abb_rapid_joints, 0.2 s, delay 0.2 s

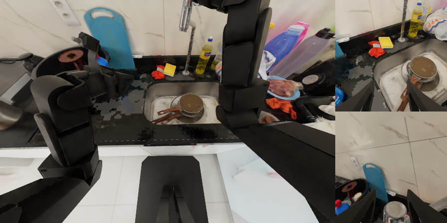R joints -48 4 15 -106 -39 -12 60, 664 -53 425, 82 57 -1, 55 -79 -28, 42. L joints 12 -21 0 138 38 -1 -79, 481 165 260, 80 -45 -40, -49 -87 -1, 45. Torso joints 24. Base. Camera 217 23 477, 50 0 -87, -1 -100 -1
T_ROB_R: MoveAbsJ [-47.6,4.0,14.7,-106.1,-38.8,-12.3,59.6], vmax, fine, tool0;
T_ROB_R: g_MoveTo 41.7;
T_ROB_L: MoveAbsJ [12.2,-20.7,-0.5,137.8,38.4,-1.5,-78.7], vmax, fine, tool0;
T_ROB_L: g_MoveTo 45.1;
Set_torso [24.2];
Set_base [0.0,0.0,0.0];

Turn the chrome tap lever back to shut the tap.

T_ROB_R: MoveAbsJ [-47.1,5.9,10.0,-99.1,-55.8,1.7,55.0], vmax, fine, tool0;
T_ROB_R: g_MoveTo 51.7;
T_ROB_L: g_MoveTo 45.3;
